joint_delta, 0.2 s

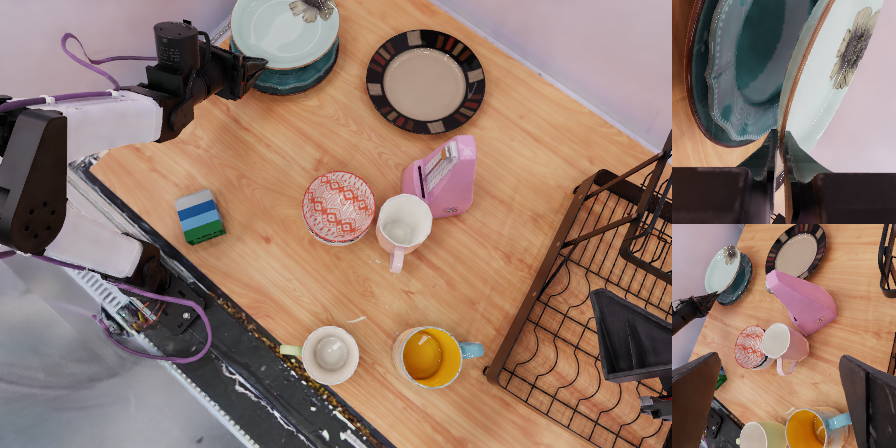R joints 1 68 78 -31 -38 24, 323 -187 358, 73 62 -30, 38 -72 -58, 86. L joints 23 91 37 21 7 -86, 401 413 84, 81 21 -55, 53 14 83, 4. Camera 132 2 763, 19 17 -97, 65 -76 0

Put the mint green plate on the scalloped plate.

L499507481508494498496
